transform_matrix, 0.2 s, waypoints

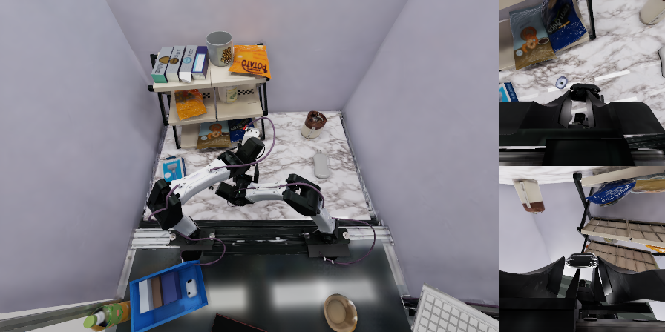R 303 46 163, 95 -25 -20, 25 97 -1, 69. L 323 51 203, 80 -11 -59, -18 -98 -6, 28. Camera -166 47 964, 49 0 -87, -1 -100 0
right matrix: -0.196 0.251 0.948 0.303 0.043 0.968 -0.247 0.046 -0.980 -0.007 -0.200 0.163; gripper: 0.069
left matrix: 0.575 -0.181 0.798 0.323 -0.158 -0.981 -0.109 0.051 0.803 -0.063 -0.593 0.203; gripper: 0.028

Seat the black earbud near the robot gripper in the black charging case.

right matrix: -0.195 0.251 0.948 0.303 0.042 0.968 -0.248 0.046 -0.980 -0.009 -0.199 0.163; gripper: 0.027
left matrix: 0.576 -0.185 0.797 0.322 -0.159 -0.981 -0.113 0.049 0.802 -0.062 -0.594 0.202
